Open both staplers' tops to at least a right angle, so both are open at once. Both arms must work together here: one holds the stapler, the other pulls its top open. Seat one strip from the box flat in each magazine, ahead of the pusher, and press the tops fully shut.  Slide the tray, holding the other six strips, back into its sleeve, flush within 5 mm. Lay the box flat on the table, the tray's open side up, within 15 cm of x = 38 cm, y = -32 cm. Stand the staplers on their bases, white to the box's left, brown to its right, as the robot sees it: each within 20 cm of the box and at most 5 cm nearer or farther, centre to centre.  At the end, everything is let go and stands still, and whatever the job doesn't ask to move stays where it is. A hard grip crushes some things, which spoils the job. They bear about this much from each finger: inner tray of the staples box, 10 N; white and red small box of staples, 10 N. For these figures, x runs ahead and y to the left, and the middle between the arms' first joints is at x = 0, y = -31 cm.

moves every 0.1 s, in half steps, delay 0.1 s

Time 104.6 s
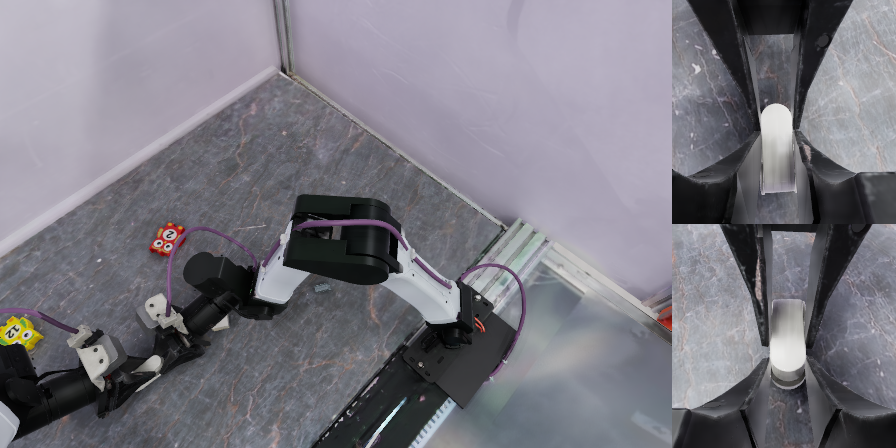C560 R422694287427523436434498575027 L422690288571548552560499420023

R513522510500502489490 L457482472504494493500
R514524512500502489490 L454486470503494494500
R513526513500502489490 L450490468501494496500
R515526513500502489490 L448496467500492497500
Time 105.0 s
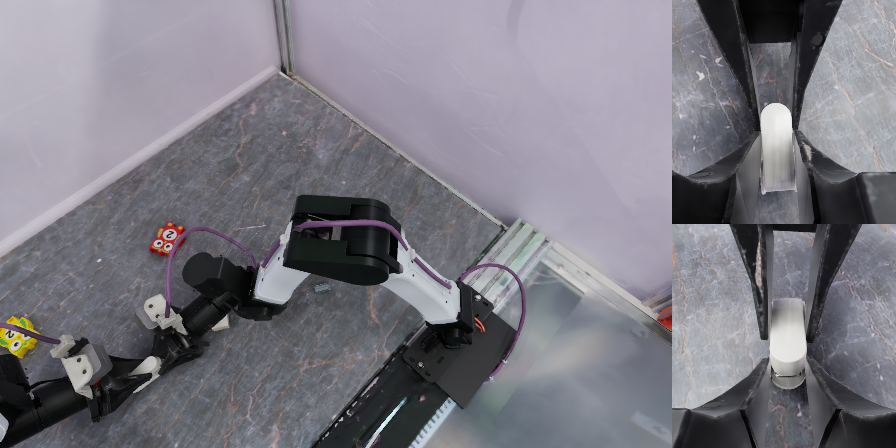C560 R421694287427523435433498575027 L421689287574539554560499420023

R513522513500502492490 L451500470503494497500
R513518510500502492490 L454504472504496499500
R511516511500502494490 L454506472503496500500
R510514510500502494490 L455506474501496504500
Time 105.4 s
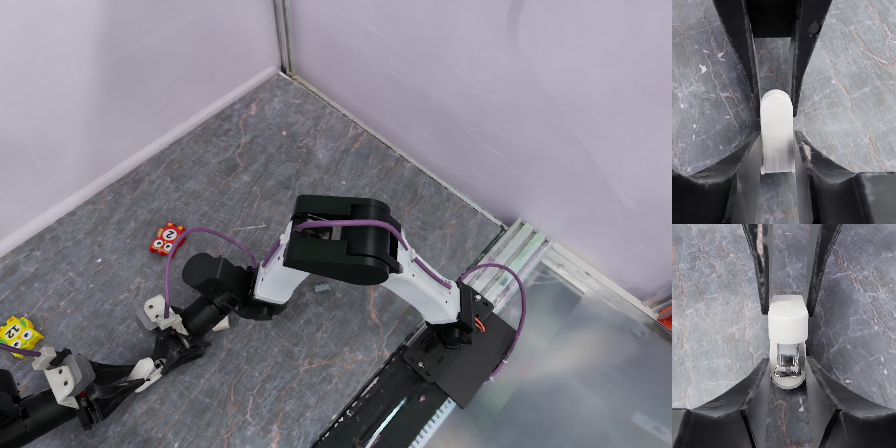C560 R422695287427525436434500575027 L419689285576533556560497420023

R510510510 L458506474501496507500
R506504509 L462506478500496508500
R503502506 L465504481498496507500
L465506481498498507500
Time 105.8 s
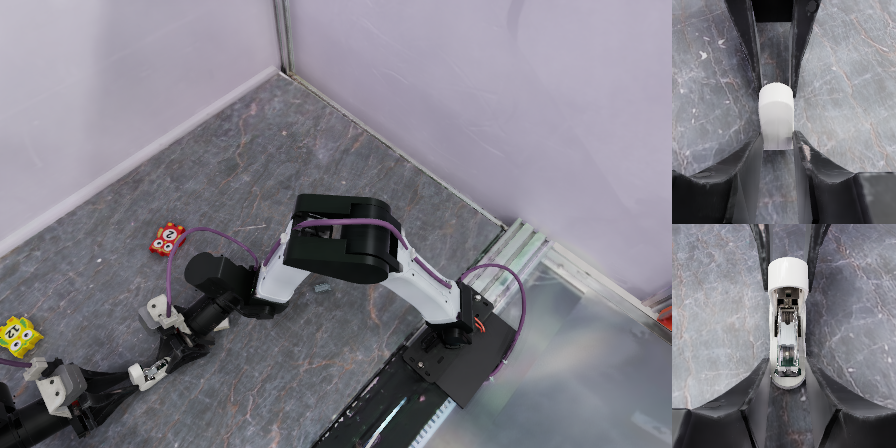C560 R423697288428526436434501575027 L416690283576532557561498421022

L465510481497498506500
L466508482497498506500
L468508484496498507500
L472506485497498508500
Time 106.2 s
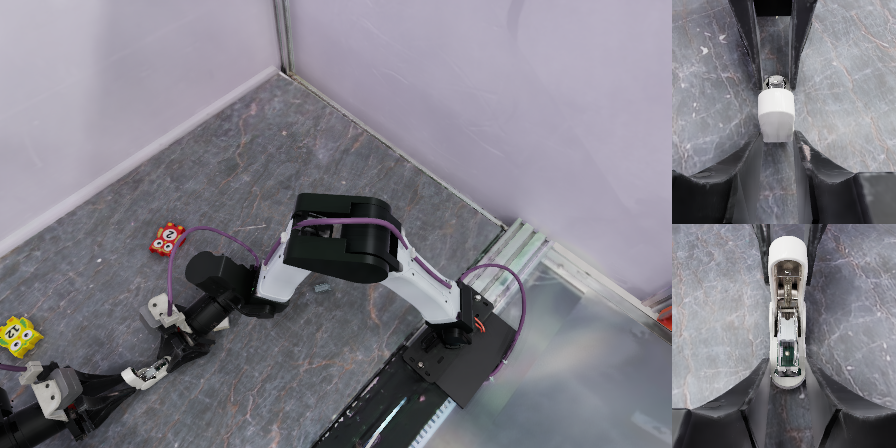C560 R423697289428526436434501575027 L415691282576531558561498421022

L473504487496498507500
L475504488496498507500
L476502490497498506500
L478502491497498506500
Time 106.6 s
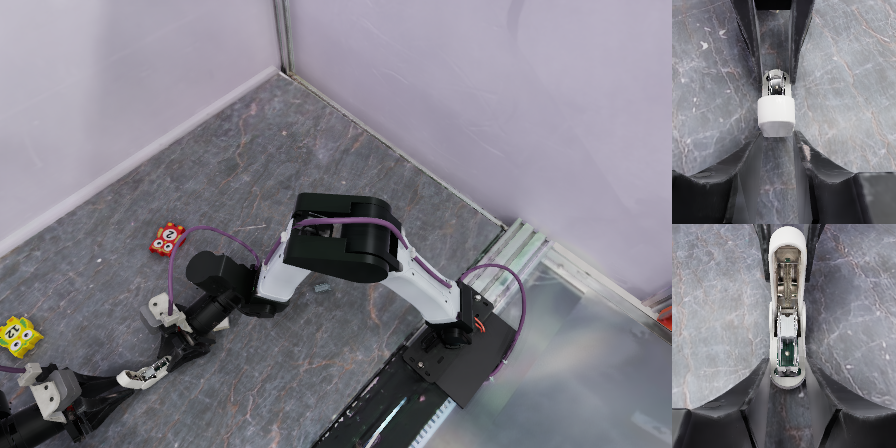C560 R424697289428526436434501575027 L414692281575532557561498421022

L482500493
R499498496 L493494498
R497498494 L511492506
R499498493 L517492509
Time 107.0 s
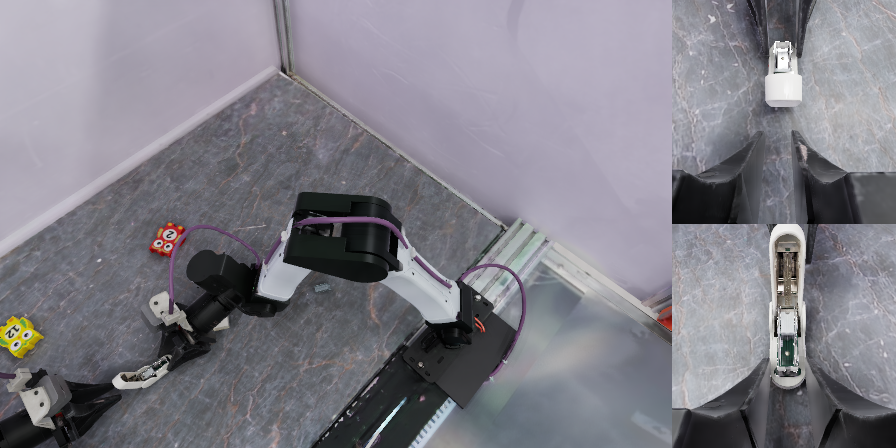C560 R424697289428526436434501575027 L409693279573536558563499422019

R500500500 L500500500500500500500
L500500500
hold
hold
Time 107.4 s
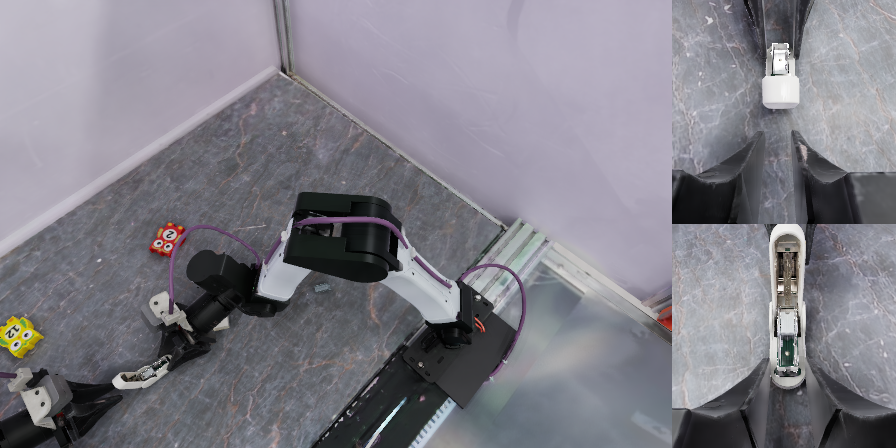C560 R424697289428526436434501575027 L410693279573536558563498422019

L501500501500500500525
L501500501500500500525
L501500501500500500518
hold
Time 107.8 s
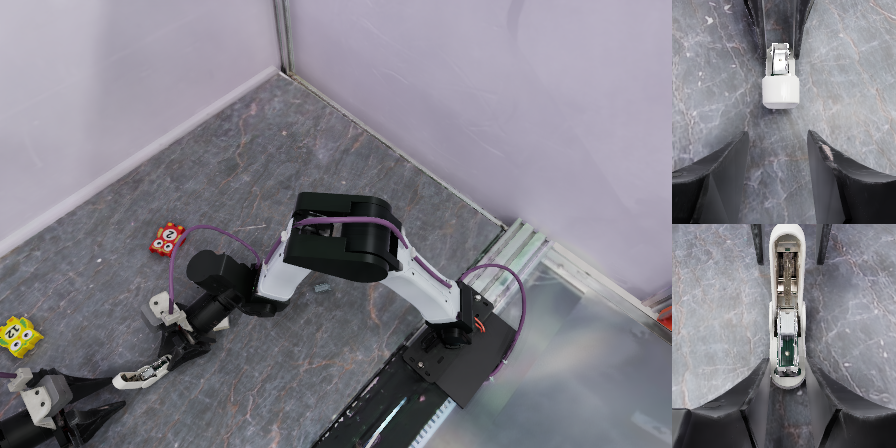C560 R424697289428526436434501575027 L410693279573536558563498422043

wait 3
L506492503
L511484509
L518476510
L521468513500498503500
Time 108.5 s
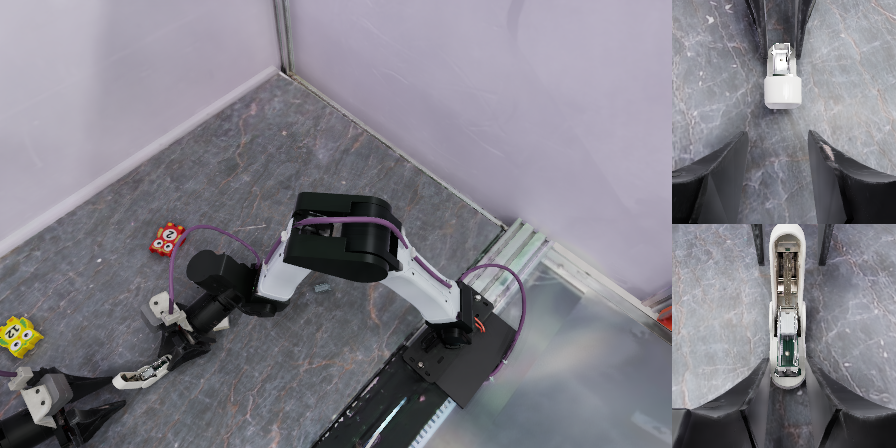C560 R424697289428526436434501575027 L410693279573537558563498422044

L521460513
L520460514
L511470511
L508482506
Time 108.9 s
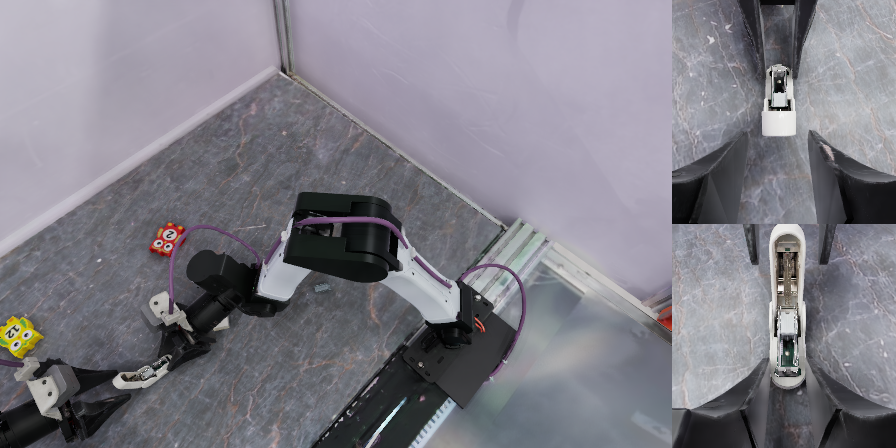C560 R424697289428526436434501575027 L413688281572538558563499422044

L503490503
L503492500
L503490500
L503490500
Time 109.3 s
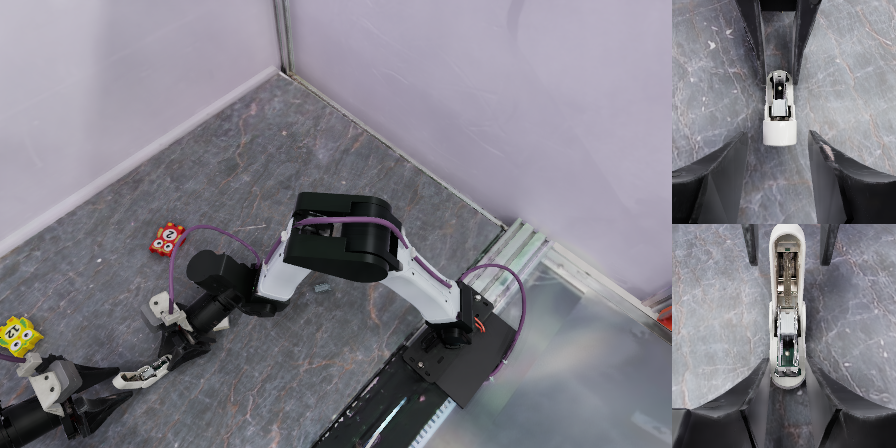C560 R424697289428526436434501575027 L414688282572538557563498422044

L503490500
L501490501
L501492501
L501496501
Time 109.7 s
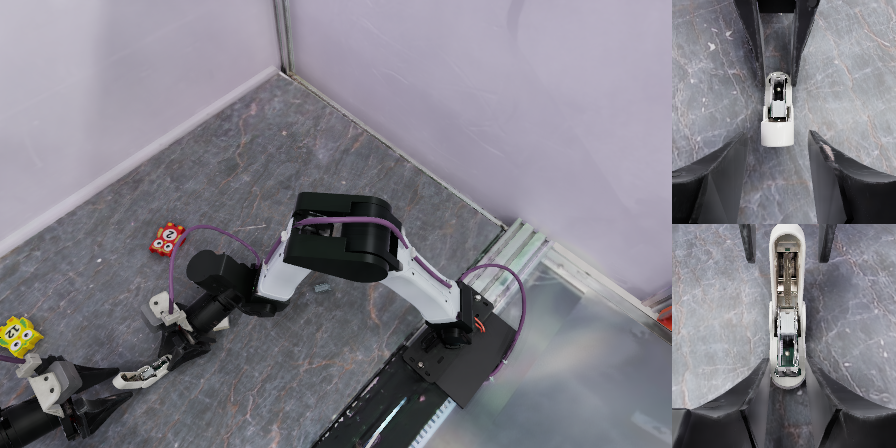C560 R424697289428526436434501575027 L414687282572538558563499422044

hold
hold
L501498501501498499474
L501500501501498499474
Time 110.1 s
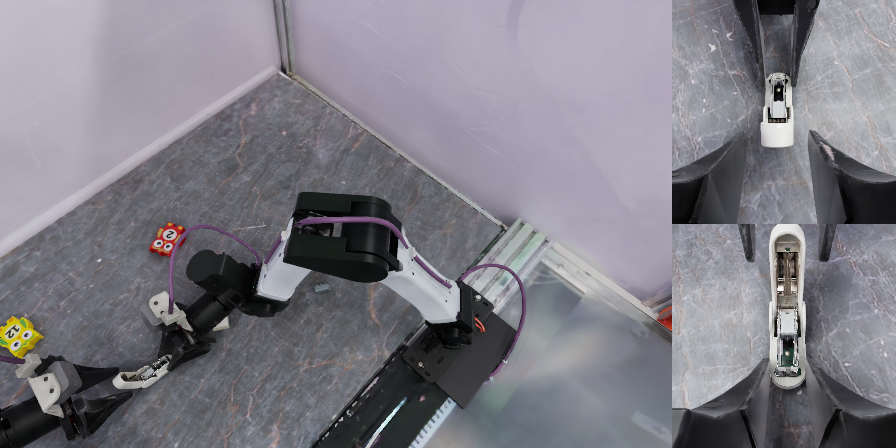C560 R424697289428526436434501575027 L414687282572538558563499422040

L500500503500500500481
L499498501
hold
hold
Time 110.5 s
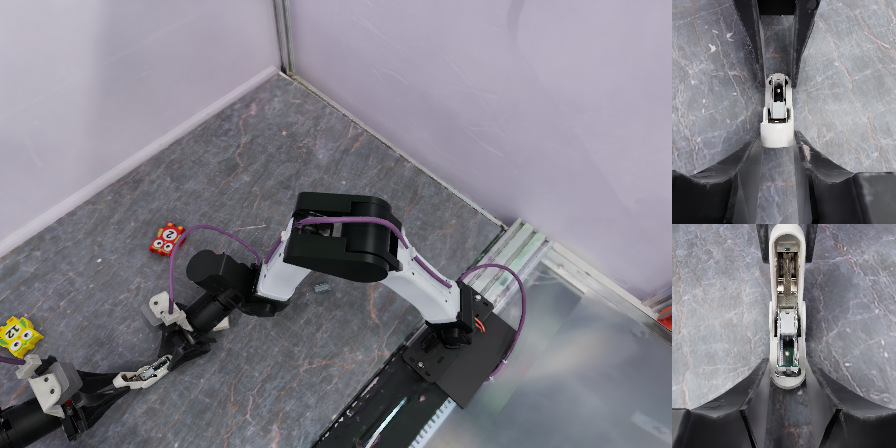C560 R424697289428526436434501575027 L414687282572538558563499423022

L496500499500500500506
L490502496
L487504493
L485506490
L482510487
L480514486
L478516483
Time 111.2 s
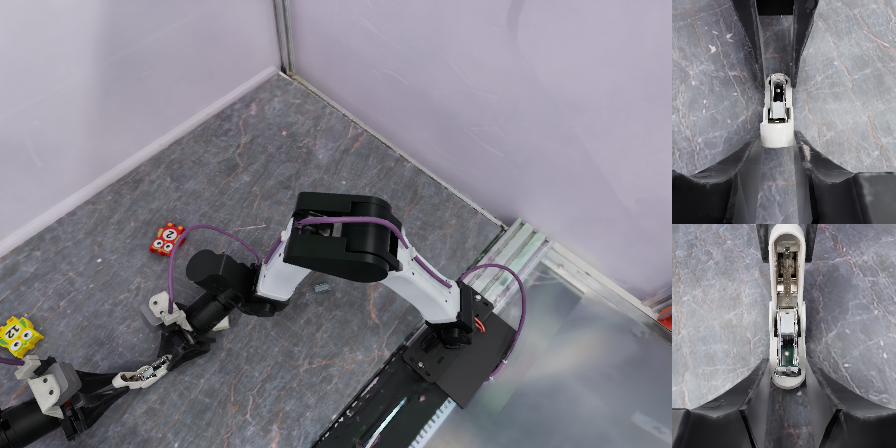C560 R424697289428526436434501575027 L414687282572537558563500422022

L476520481
L476520481
L478518483
L478518483494498503500
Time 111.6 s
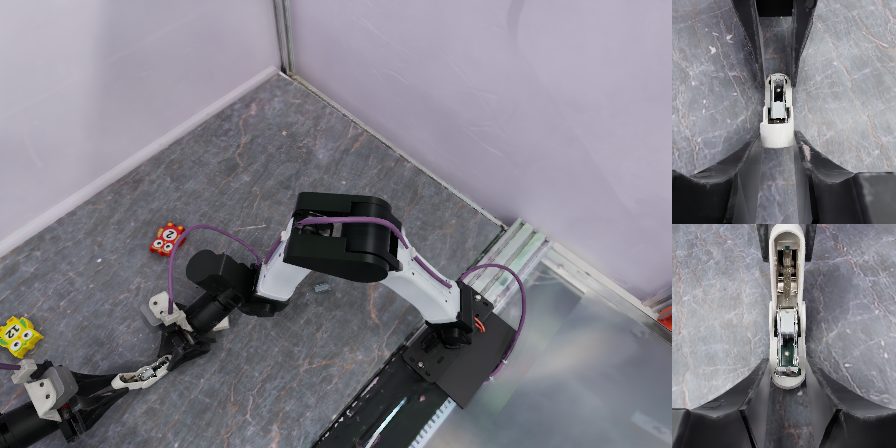C560 R424697289428526436434501575027 L414687281573535559563500422022

L479518484494498503500
L478518485494498503500
L478518485493498504500
L480516486493498504500
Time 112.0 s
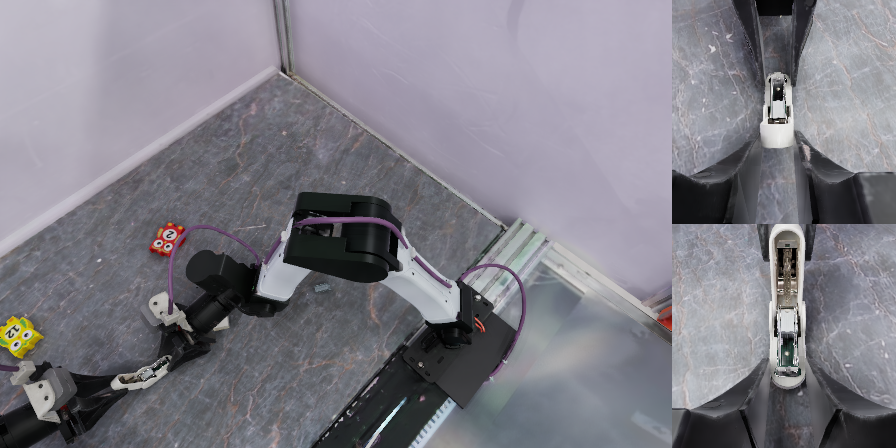C560 R424697289428526436434501575027 L413688281573535559563500422022

L485512490496498504500
L492508494
L493508496
L494508497
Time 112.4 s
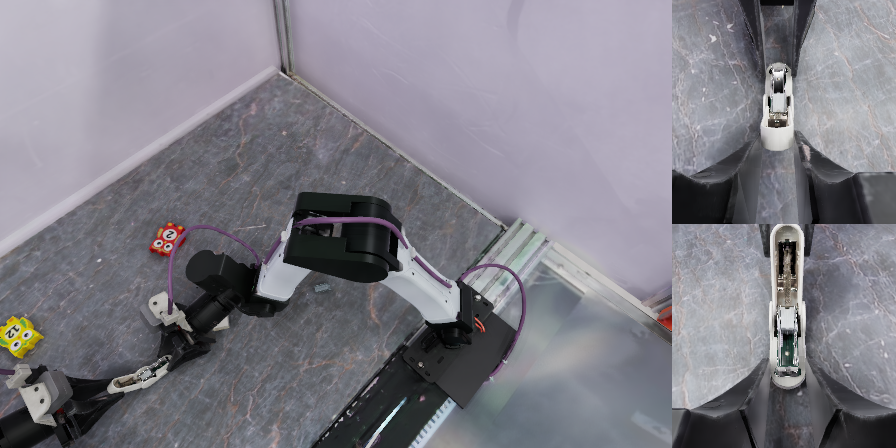C560 R424697289428526436434501575027 L412688280573536559563499423022

L496506499
L496506499
L496506499
L496504499
L496504499
L496504499
L496504499
L496504499
L496504499
L497504500
L497504500
L497504500
L497504500
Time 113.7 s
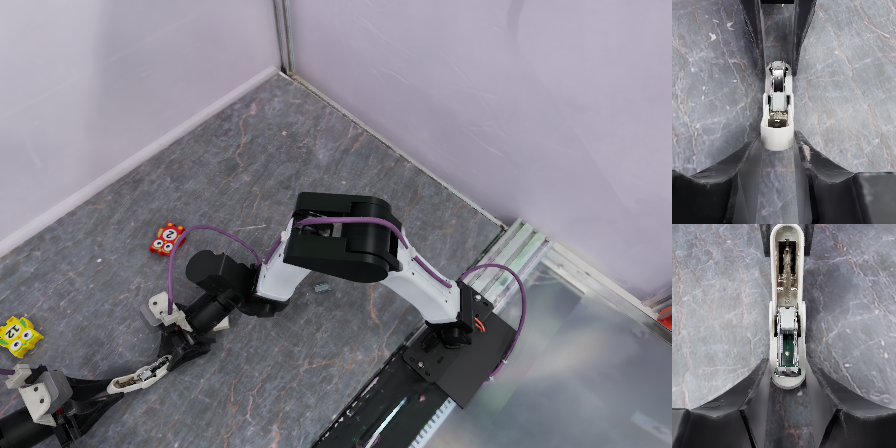C560 R423697289428526436434501575027 L412689280572536559564499423022

L499502501
L500500503
R500500500500500500528 L501500501500502503536
R500500500500500500528 L501500501500502503536
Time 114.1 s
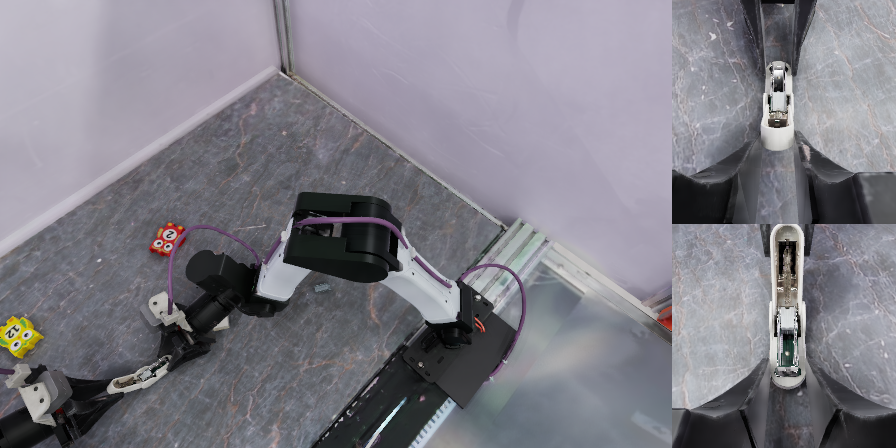C560 R424697289428526436434502575028 L411689279572537559564499423026

R499498499501500501525 L508492506501502499528
R494490491 L528484515504504493500
R493490490 L535478519506504489500
R493490490 L532478516507504487500
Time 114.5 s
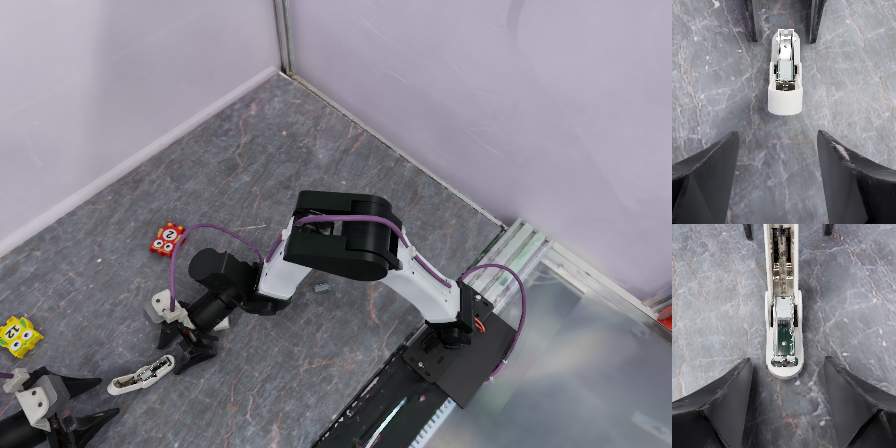C560 R424698291427527437435503576054 L407692277569543559565500424058

R494490491 L528478515507502490500
R499470499504498499500 L521480510507500490500
R503448503506498494500 L511482506506498492500
R508426506510498490500 L510460504496498504500
